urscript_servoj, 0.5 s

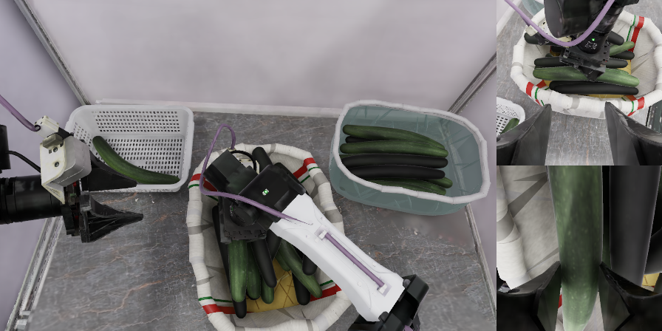R joints 47 125 132 -81 1 41, 291 39 194, 20 21 -96, 12 -97 -19, 35. L joints 6 88 118 -89 68 56, 279 190 414, 29 -90 -32, -95 -31 2, 53. Camera 70 20 888, 49 -1 -87, 0 -100 1
servoj([0.8121, 2.1755, 2.3056, -1.4076, 0.0113, 0.7157]) # right
rq_move(152) # right
servoj([0.1070, 1.5395, 2.0680, -1.5517, 1.1842, 0.9816]) # left
rq_move(98) # left

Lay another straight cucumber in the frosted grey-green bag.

servoj([0.7922, 2.1166, 2.3127, -1.4019, -0.0139, 0.6906]) # right
rq_move(193) # right
